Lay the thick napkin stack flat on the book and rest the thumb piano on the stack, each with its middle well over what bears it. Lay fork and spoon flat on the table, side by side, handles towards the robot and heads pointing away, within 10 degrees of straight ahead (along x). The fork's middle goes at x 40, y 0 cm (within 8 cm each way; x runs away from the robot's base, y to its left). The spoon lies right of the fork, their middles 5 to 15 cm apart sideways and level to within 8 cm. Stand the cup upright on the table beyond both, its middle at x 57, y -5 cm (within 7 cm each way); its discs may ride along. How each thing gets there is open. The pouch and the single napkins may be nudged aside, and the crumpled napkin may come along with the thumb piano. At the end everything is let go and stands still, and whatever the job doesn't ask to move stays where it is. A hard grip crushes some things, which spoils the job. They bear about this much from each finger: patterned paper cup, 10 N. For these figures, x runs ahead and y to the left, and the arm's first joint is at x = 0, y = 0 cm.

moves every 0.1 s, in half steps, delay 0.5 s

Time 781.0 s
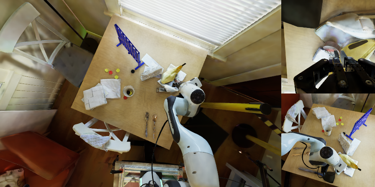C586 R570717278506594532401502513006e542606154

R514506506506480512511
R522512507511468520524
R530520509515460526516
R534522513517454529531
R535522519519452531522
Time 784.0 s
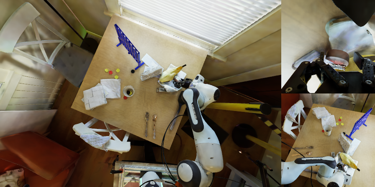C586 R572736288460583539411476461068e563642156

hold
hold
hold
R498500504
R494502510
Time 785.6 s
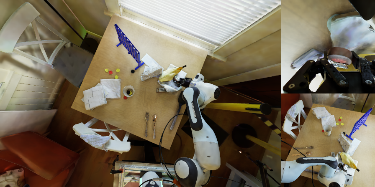C586 R572736290460583539412476460054e561644157

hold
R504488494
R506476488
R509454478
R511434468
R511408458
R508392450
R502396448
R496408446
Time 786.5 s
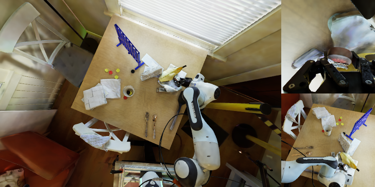C586 R572735290460583539411476461054e561644157

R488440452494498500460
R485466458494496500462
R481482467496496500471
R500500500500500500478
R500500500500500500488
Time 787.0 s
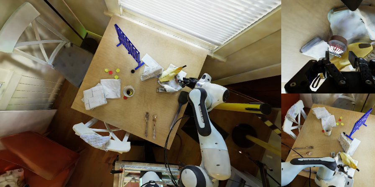C586 R576724288461582541411477462048e565634154

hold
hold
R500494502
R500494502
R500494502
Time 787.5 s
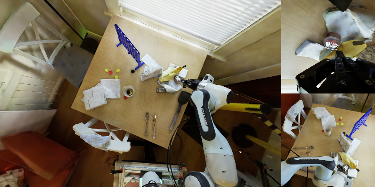C586 R577718285461583540411476462001e566628151

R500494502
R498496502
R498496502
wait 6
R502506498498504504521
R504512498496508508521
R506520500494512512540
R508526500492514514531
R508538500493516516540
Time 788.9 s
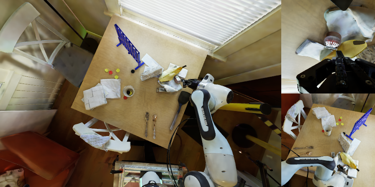C586 R577717286461583540411477462000e566628151

R506544500493516516534
R500552500494510512527
R492558502496506508518
R486560504498504504509
R482560509
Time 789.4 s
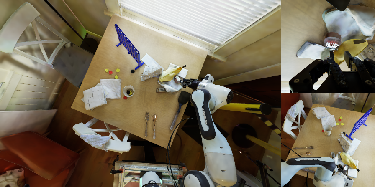C586 R577719286460582541410472467034e566630151

R482554515
R487548518
R491536522
R495528526
R499520528
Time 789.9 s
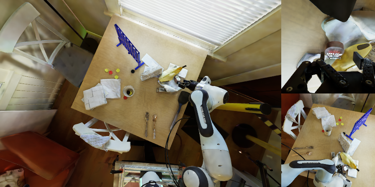C586 R576727285457581541410466473066e566635153

R499518530
R503516520
R504514512
R506514504
R508512498
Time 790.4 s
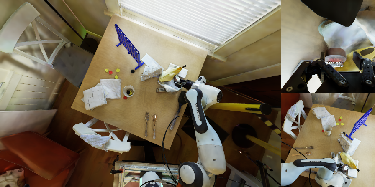C586 R572733287456580541410465473066e565640155

R508512496
R506512496
R504510498
R500508500
R498504500
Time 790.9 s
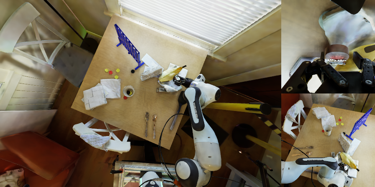C586 R571734291457580542410466473066e562644157

hold
hold
hold
hold
hold
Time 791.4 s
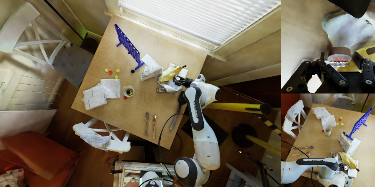C586 R572735291457580541410466474066e561645157

hold
R500498502
R498498504
R496498508
R496500510
R496502510
R498504508
R500504506
R500504504
R500504502
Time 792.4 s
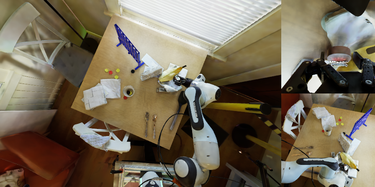C586 R572735291457580541410466474066e561646158

hold
hold
hold
hold
hold
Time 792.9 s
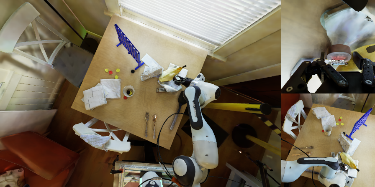C586 R571735292457580541410466474066e560647158

hold
R500500500
R498502500
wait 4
R500500500500500500460
R500500500500500500460
R500500500500500500460
R500500500500500500460
R500500500500500500460
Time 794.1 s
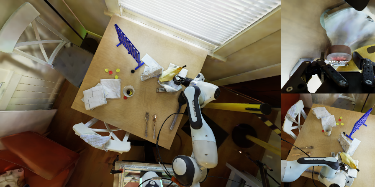C586 R571736293457580541410466474066e559647159

R500500500500500500460
hold
hold
hold
hold
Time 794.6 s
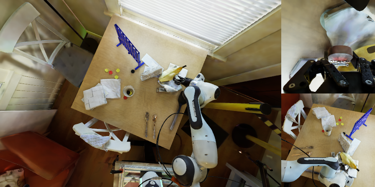C586 R571736293457580541410466474052e559647159

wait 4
R502490498
R502480496
R504464492
R504446486
R507426474
R507414462
R504408452
R502408444
R496420444
R490432448
R487454456
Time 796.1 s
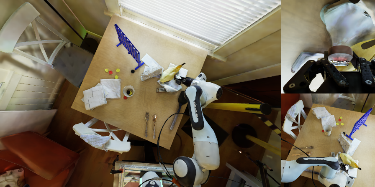C586 R573730293458580542410466474052e560644158

R483472467
R483484475
R483488481
R485488484
R485490482
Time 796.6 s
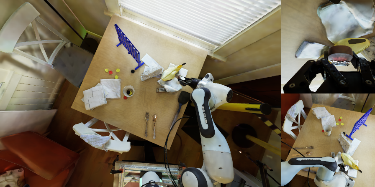C586 R576717288458581541410467474052e565631153

R481498481
R479510483
R480516489
R486514496
R494508502
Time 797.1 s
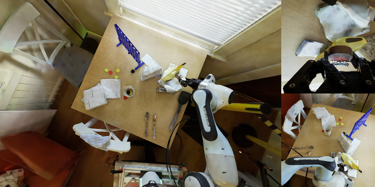C586 R576714286459580543409467475052e566627151

R500502504
R504498506
R504498506
R504498506
R504498506
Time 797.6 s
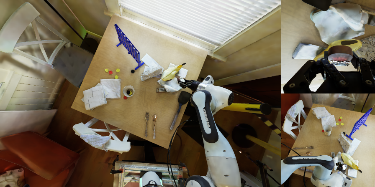C586 R573714284457581541410465475052e566624149

R504498506
R502500506
R502500504
R500502504
R498504504
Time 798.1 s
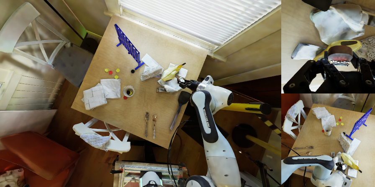C586 R573714283457581541410466474052e566624149

R498504502
R498504502
R484492487498498498490
R467482469500498496490
R440460438500494492490
R421442407500494488490
R408428375497492484490
R403422351495492480490
R395428341495492476490
R387438338495492474490
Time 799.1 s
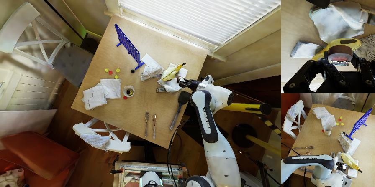C586 R572713284457580542410466473052e566621148

R373456346495492474490
R365468358497490474490
R356482379499490474490
R350492395501490474490
R349498411503490474490
